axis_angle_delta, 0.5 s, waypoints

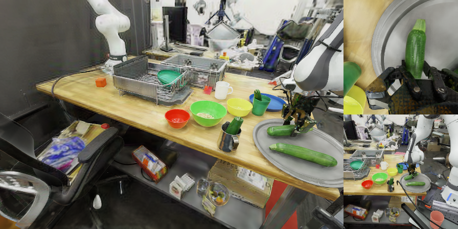R 440 -159 26, -1 0 -100, -94 35 1, 42. Camera 186 519 444, 74 -39 -55, -45 -89 2

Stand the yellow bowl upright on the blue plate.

position: 0.0 0.2 -0.2; rotation: -0.09 -0.98 0.18 0.5; gripper: 5.7
